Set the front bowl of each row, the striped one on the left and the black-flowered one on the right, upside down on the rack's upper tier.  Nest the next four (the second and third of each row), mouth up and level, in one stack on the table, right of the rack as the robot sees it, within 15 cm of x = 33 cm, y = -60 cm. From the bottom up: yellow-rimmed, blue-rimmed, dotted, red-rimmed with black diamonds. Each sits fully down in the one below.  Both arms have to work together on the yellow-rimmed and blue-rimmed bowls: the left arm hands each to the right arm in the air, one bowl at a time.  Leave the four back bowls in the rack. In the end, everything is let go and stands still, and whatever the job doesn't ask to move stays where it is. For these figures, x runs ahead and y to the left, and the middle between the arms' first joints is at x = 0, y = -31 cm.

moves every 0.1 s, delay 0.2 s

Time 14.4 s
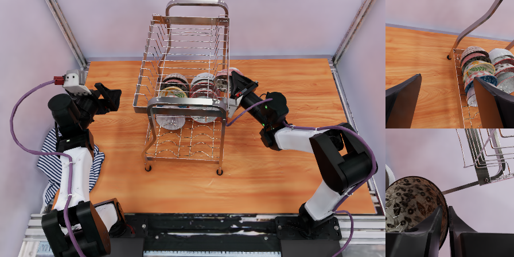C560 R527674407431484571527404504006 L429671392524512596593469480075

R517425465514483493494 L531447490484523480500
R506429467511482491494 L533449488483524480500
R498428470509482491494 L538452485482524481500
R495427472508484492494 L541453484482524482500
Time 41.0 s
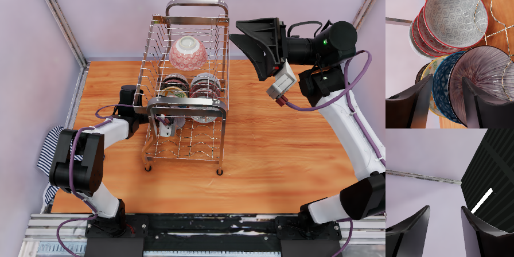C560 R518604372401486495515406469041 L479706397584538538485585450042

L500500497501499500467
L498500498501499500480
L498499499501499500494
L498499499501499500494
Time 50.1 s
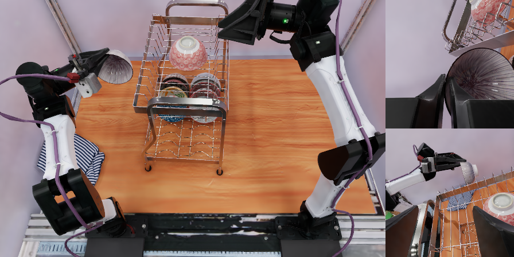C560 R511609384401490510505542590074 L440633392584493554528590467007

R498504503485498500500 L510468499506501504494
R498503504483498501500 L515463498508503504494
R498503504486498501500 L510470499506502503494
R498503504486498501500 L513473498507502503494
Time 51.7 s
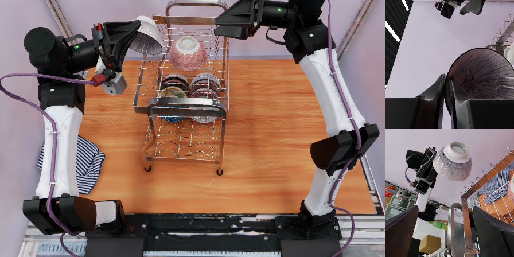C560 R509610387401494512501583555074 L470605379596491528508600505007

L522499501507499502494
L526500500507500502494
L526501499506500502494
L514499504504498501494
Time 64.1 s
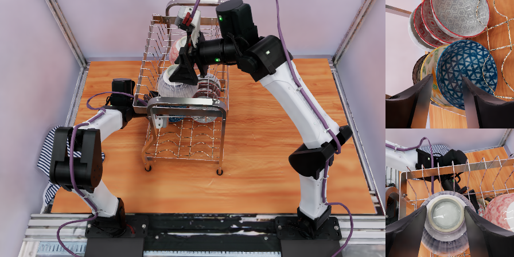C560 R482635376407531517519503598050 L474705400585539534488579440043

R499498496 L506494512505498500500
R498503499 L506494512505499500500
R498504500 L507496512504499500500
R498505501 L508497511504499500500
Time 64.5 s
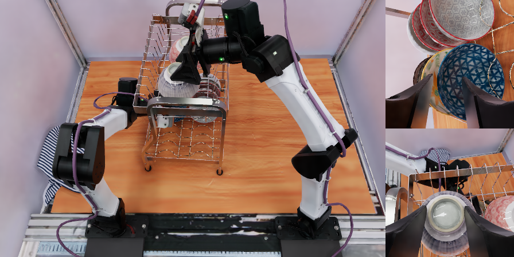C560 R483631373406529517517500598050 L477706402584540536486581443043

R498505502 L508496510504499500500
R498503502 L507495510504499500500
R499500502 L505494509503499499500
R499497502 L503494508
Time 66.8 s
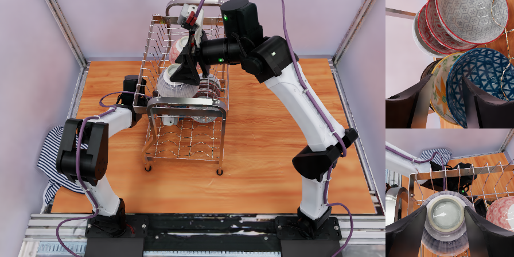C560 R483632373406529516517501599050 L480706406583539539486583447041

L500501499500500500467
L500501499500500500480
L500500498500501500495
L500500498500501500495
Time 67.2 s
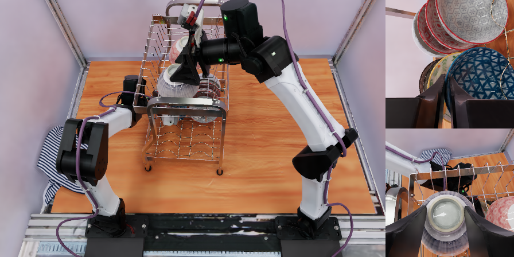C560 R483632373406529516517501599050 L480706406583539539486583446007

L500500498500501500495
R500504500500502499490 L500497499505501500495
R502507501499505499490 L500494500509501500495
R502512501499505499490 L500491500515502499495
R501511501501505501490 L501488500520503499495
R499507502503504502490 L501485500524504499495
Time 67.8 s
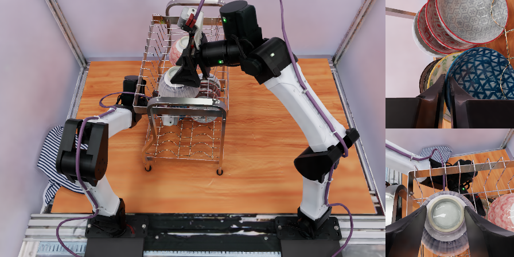C560 R483635373406531516518503598050 L480706406584538540486584447007

R498504503504503503490 L502483500526505499495
R497500504503502502490 L502483498528505499495
R496500505502502501490 L502483496530506500494
R497499504 L502484493530507501494
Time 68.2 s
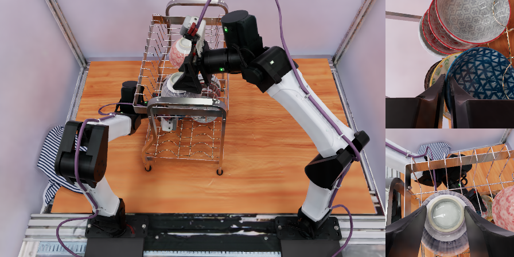C560 R484638372407531518520503598050 L480705404585532542487590458007

R497500504 L502485491530508501494
R497500504501502500525 L502485489529509501494
R497500503501501500525 L502486488528510501495
R497500503501501501524 L501486487526510501495
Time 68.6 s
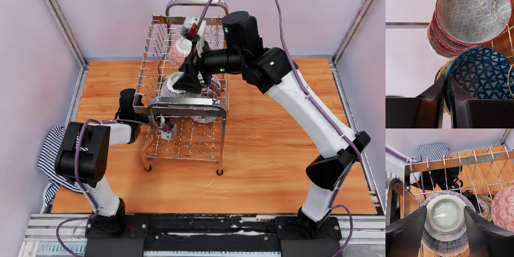C560 R484638372407531519521503598050 L480704402587523544486596477007

R498503502 L500486486524511500495
R500499501 L499485485523511500495
R501494500498501497500 L499484485522511499495
R501488500498500499500 L499483486520508499495
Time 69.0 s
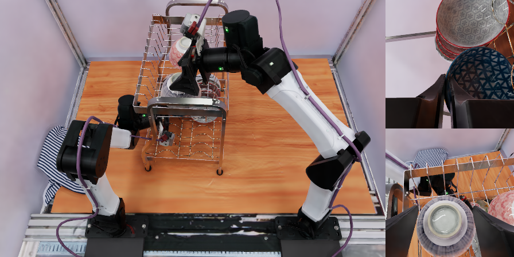C560 R483636373406527520521500598074 L481704398590517540484599495007

R500491500497500500500 L498482489518506499495
R499504500495500499500 L498481491517503500495
R498512501493500497500 L497482494515502500495
R498510502494499498500 L497483495514501500495
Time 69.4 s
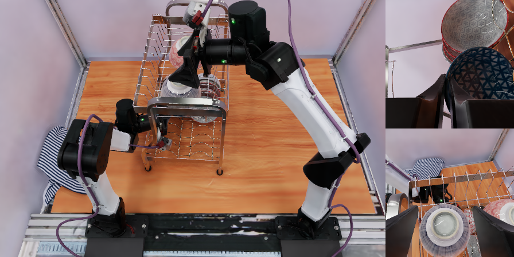C560 R484627373405522522522497597074 L481703395593512535485599505007

R498510502495499498500 L497483496513501500495
R499512502495499497500 L496481496514500500495
R499513502495499497500 L496480494515499501495
R499513502495499497500 L496479493515499501495
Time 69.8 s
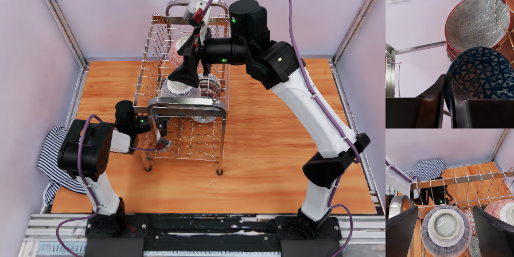C560 R484626373405521523523498597074 L481702394593511535485598509007

R499513502495499497500 L496479495515499501495
R499513502496499497500 L496477498514498500495
R498513502496499497500 L496477500514498500495
R499511501497499497500 L496477500513498500495
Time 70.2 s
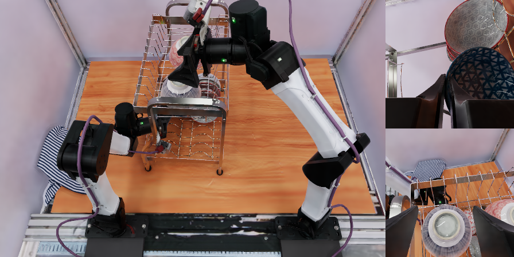C560 R483626373405521522523499597074 L481702392593510535485598511007

R500507500498499498500 L495479500512498500495
R501502499 L496480500512498500495
R501498499 L496483501511498500495
R501497500 L497489501507499501495
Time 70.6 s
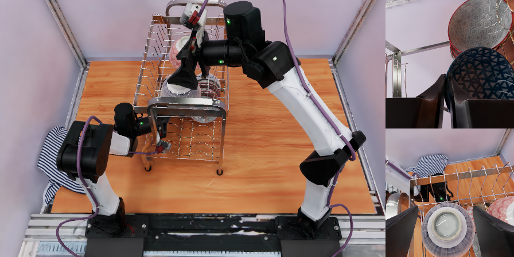C560 R483630373405525520521502598074 L481700392593509535485598515007

R501496500 L498495501504499501495
R501497501 L498500501
R501497500 L499503501
R501498501 L499505501
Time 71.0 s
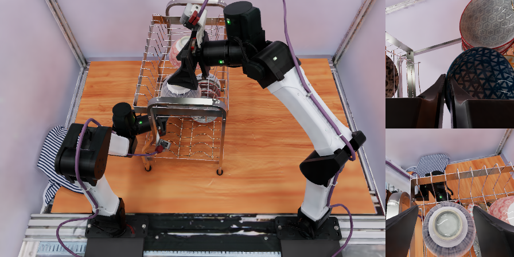C560 R483630373405525520521502598074 L481695392593506536485596524007

L499505501
L500505501
L500504501
L500504500
L500504500
L500503500
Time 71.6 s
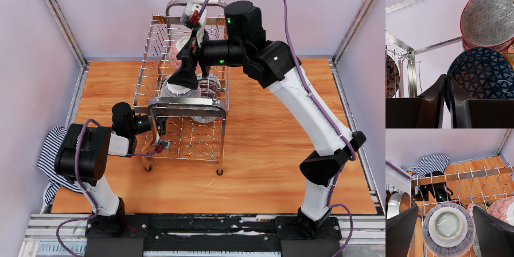C560 R483630373405525520521502598074 L480695392593506537484596525007

L500503500
L500502500
hold
hold
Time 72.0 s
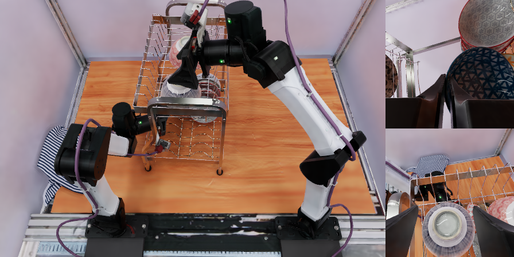C560 R483630373405525520521502598074 L480696392593506537484596524007

L499498500498497499495
L498495499496493498495
L497490498494488497495
L495481498493483495495
L494472500495480495495
L489471503496478496495
L481475508496475498495
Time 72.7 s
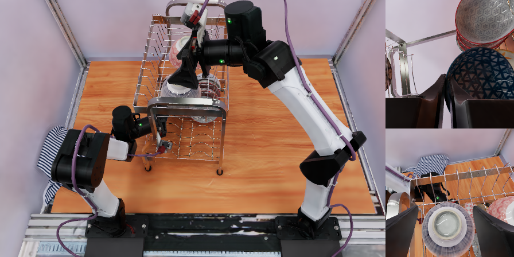C560 R483630373405525520521502598074 L479695391588508547483597516007

L476480511495474500495
L471487514497473501495
L467492516498472502495
L461493519500472502495
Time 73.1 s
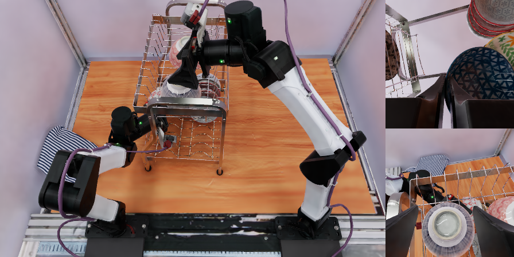C560 R483630373405525520521502598074 L474687393576508564480597512007

L456490520501473502495
L464486516503479501495
L463478518502485497495
L462472522502488494495
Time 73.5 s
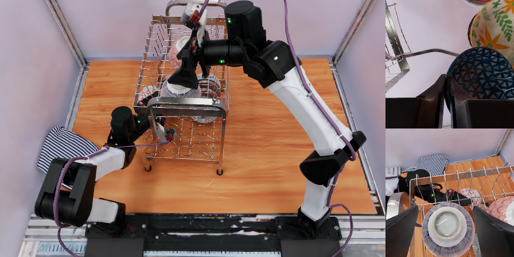C560 R483630373405525520521502598074 L465689397559514580475597502007

L460465526501490491495
L475462522504495491495
R502499500500503500467 L479461518503499490495
R504497500499505501467 L478466515500501489495
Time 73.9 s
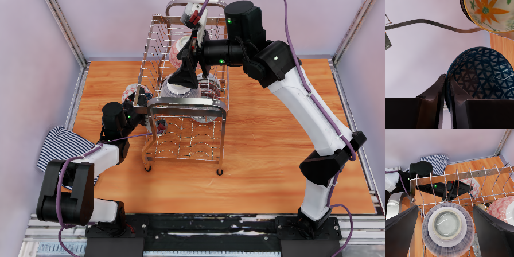C560 R483630373405525520521502598074 L452689402546517587476597494007

R506496500499507501477 L472465516498501487495
R506496499499507502500 L476466514500500489495
R509492498499510503500 L480464511500502488495
R511490498499512504500 L481465509499503487495
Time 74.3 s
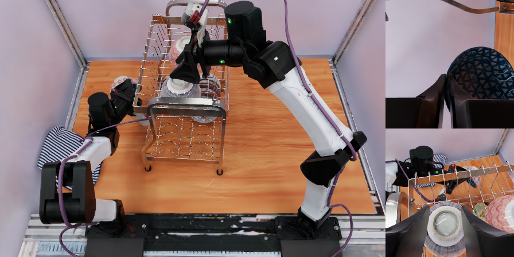C560 R484630373406525522523502597042 L440682407542515590485598491007

R513488499499515505500 L476461510498504485495
R510489500499513505500 L479462509499502488495
R510489499499515505500 L487456507499503487495
R510490500498516506500 L496453504497503485495
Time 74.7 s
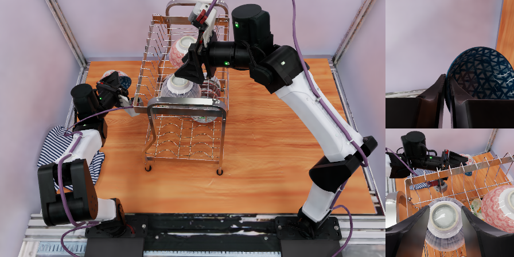C560 R487629374408524531533503594042 L431675410541513590496599487007

R513492500497518506500 L497446503496504483495
R511492501498515505500 L497451501498502486495
R512490501498516506500 L500449498498501486495
R512491502498517507500 L508450495497501485495
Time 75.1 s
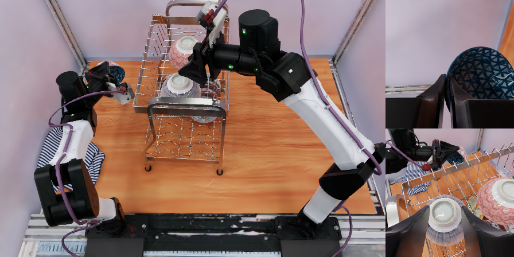C560 R491627373412521542544505590042 L426665412542512590508598483007

R514495501497518507500 L512441494496501484495
R512495501498516507500 L512442493500502487495
R513493502499516507500 L516440491500501487495
R514492503499517508500 L519443489499501486495
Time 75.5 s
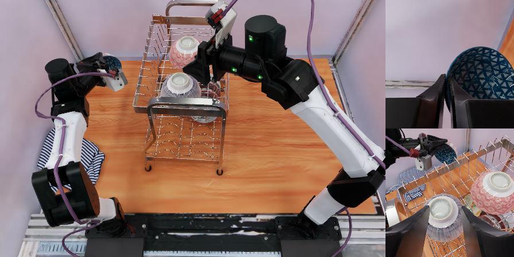C560 R494625373417519553555508583042 L425655413542512590521595478007

R515494503498519509500 L522441489497501485495
R513495502499516508500 L518446490499500488495
R514494502499516508500 L517447489498499487495
R515494503499517509500 L518450489497499486495
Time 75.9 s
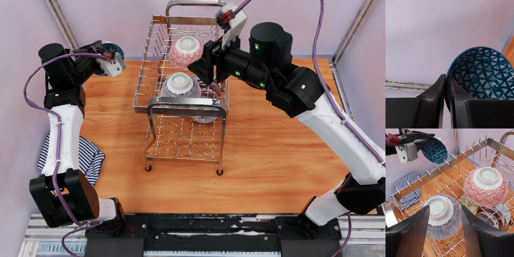C560 R498624373424515564565512575042 L429642412544510589531592475007

R516495503498519509500 L521446489496499485495
R514496502498516508500 L518452491498500487495
R515496503499516508500 L519457492496499486495
R517497503499517509500 L520463492493499485495
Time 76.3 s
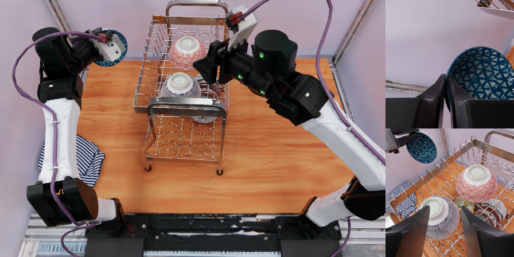C560 R502622373433512573574516566042 L434629409545507589540588473007

R518499503499519510500 L524460492492500483495
R514498502499516509500 L520463492494500486495
R516496502499517509500 L524466488494499486495
R517497503499517510500 L530471487492499485495
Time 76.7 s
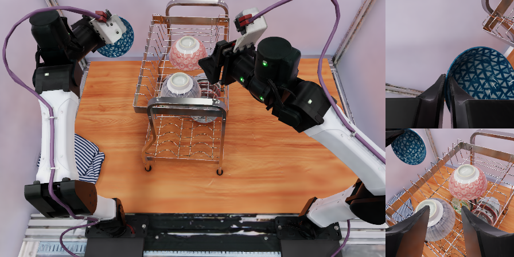C560 R506622374442509581581520555042 L440618408546507589549581468007

R519499502498519510500 L538471487490500483495
R516501501498515508500 L529476489492500486495
R516500502499516509500 L529483488492499486495
R517501502499516509500 L531492487490499486495
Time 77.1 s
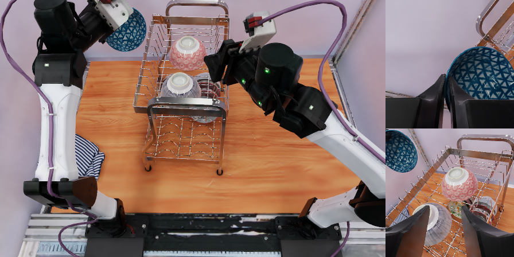C560 R509620374452506587585525546042 L448611406548508588556574463007

R518503501499518509500 L541494486489500485495
R515502500499515508500 L535490488492500487495
R515502500499514508500 L532490488492499487495
R515502500499514507500 L532491488492498487495
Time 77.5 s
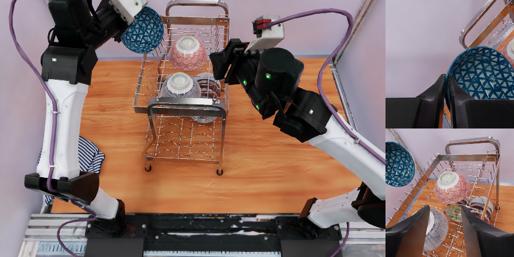C560 R513619375464503593589531533042 L461610403551513585562562453007

R515503500499514507500 L539492487491498486495
R511504499499511506500 L533492489493499488495
R508506499499508504500 L532493490493498488495
R505506499499506503500 L529493492493497488495
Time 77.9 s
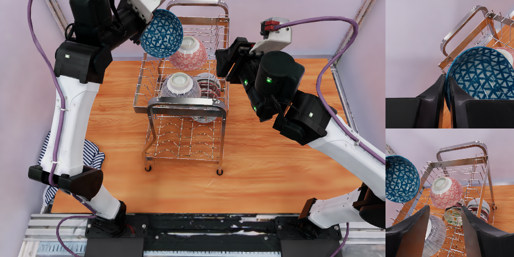C560 R517618375474501597590536523042 L473611400554517582566552446007

R503506498499504502500 L531492492493497488495
R501506498499503502500 L532492491494499488495
R501507498 L520490493496498490495
R500506498 L514490494497497491495
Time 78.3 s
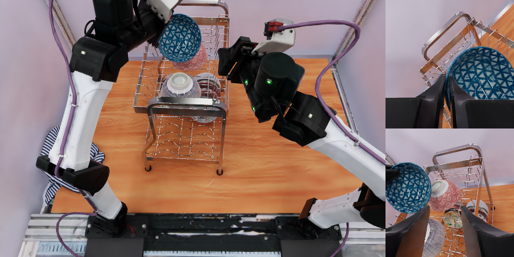C560 R518618375479500598590538519042 L484614398555522580568543441007

R501504499 L512486494499497491495
L514485494500498491495
L514486494500499491495
L512485495500499492495
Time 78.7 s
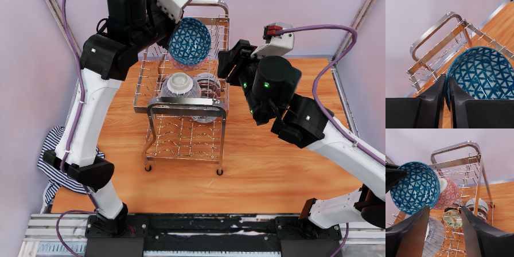C560 R518620375481501598590539517042 L488616398555525580570538440007

L511485495501499492495
L511484495501499492495
L512485494501500492495
L510485495501500492495
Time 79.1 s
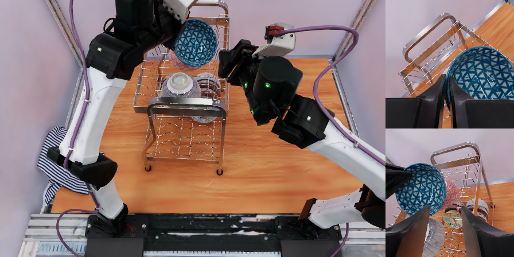C560 R519619375481501598590540517042 L492617397555527579571535438007

L508484496502499493495
L505483496502499493495
L504481496503499493495
L503480496503499493495
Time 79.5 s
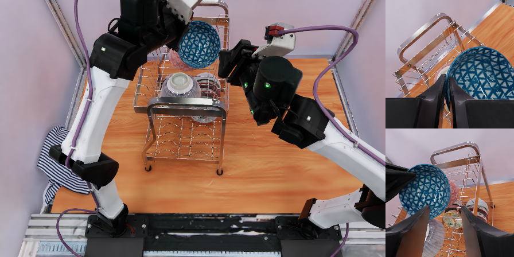C560 R519619375481501598590540517042 L494619397556528578571533438007

L503481496503500493495
L503482496503500494495
L502489497502500496495
L502493499502500497495
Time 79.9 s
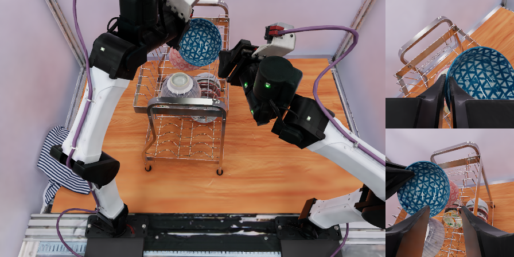C560 R519619375481501598590540517042 L494616397556525579572531438007

L501496500
L500496501
L500498501
hold
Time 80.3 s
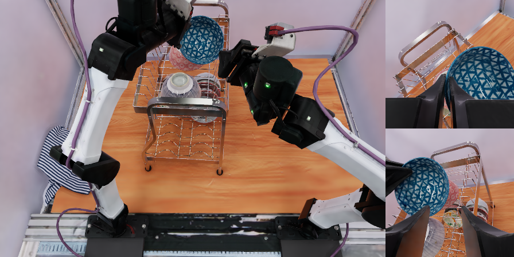C560 R519619375481501598590540517042 L495614396557523579573529439007

hold
L499502499
L498500498
L498498498
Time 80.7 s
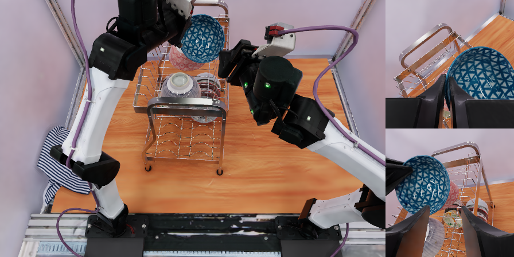C560 R519619375481501598590540517042 L495614397557522579573529439007

L497497498
L498497498
L498497498
hold
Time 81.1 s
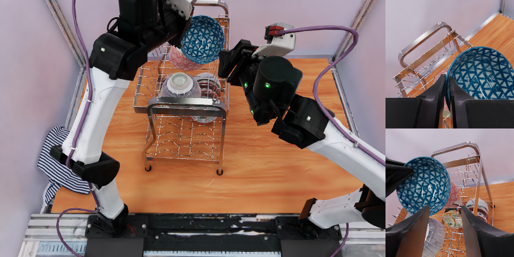C560 R519619375481501598590540517042 L495614396557522579573529439007

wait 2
R497504508499499500500
R495507515499498501500
R491511525499497502500
R489513531499497503500
